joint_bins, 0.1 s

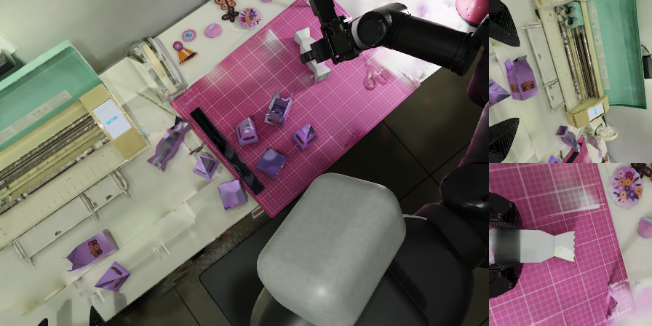R joints 133 -117 -115 -82 -108 38 -35, 479 -421 26, 34 -8 -94, -22 -98 0, 38. L joints 32 8 60 -140 1 44 -76, 280 441 239, 77 -32 -56, -39 -92 -1, 92. Camera 167 67 1130, 16 -12 -98, -60 -80 0

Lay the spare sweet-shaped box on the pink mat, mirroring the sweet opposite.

127 131 126 124 124 130 125 0 128 128 128 128 128 128 128 255
